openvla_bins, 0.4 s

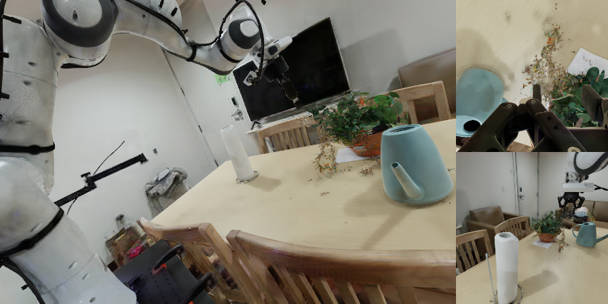R 235 -159 742, 57 81 15, 19 -30 93, 44. Camera 410, -40 -89 -22

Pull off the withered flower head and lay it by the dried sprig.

128 129 129 128 128 128 135
